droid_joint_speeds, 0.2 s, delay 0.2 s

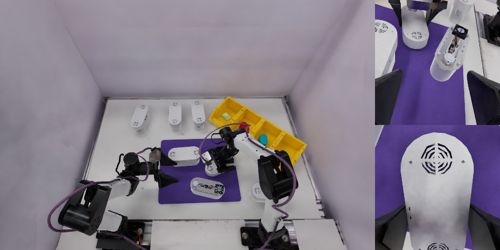R joints 22 113 78 -57 -25 -91, 307 -134 33, -20 37 -91, 92 39 -4, 70. L joints -15 84 19 58 67 -9, 230 83 135, 14 -99 -5, -95 -15 28, 86. Camera -83 6 989, 55 3 -84, 4 -100 -1

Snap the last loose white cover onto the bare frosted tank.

[0.09, -0.27, 0.23, -0.25, 0.04, 0.50, 0.68, 0.00, 0.00, 0.00, 0.00, 0.00, 0.00, 0.08]
